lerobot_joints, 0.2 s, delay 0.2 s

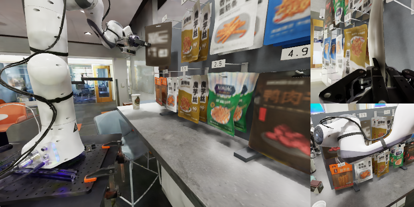R joints 29 4 43 -99 -68 74 107, 410 374 520, 72 -60 -35, 63 78 -2, 7. Camera 316 -531 291, 13 97 -19, 99 -14 -3
{"j1.pos": 28.8, "j2.pos": 4.4, "j3.pos": 43.1, "j4.pos": -98.6, "j5.pos": -68.2, "j6.pos": 74.2, "j7.pos": 107.4, "grip.pos": 8}

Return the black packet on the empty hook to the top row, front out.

{"j1.pos": 28.5, "j2.pos": -3.9, "j3.pos": 42.7, "j4.pos": -96.0, "j5.pos": -51.8, "j6.pos": 78.7, "j7.pos": 100.4, "grip.pos": 8}
